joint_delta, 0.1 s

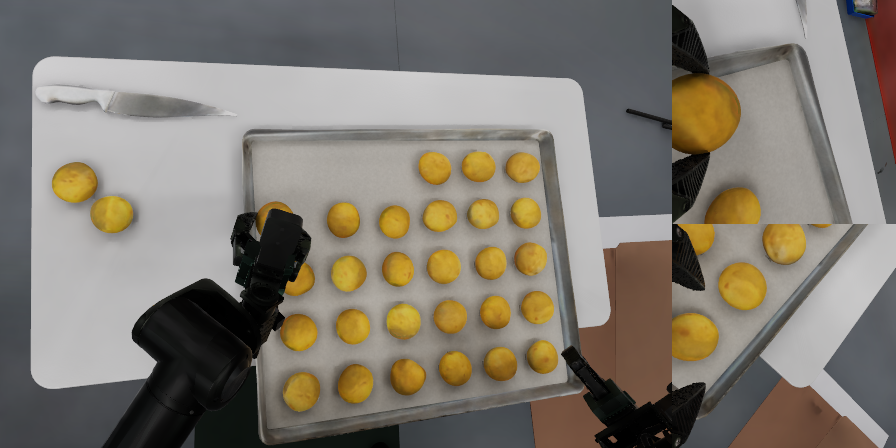R joints 49 -44 -30 -136 -105 24 -70, 267 -459 123, 35 -35 -87, -71 -71 0, 83. L joints -27 29 -32 -100 61 59 32, 545 124 77, 61 -19 -77, -29 -96 0, 70. Camera 449 196 857, 11 -23 -97, -2 -97 23

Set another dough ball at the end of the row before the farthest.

R500500500500500500500499 L483454448554452464478497
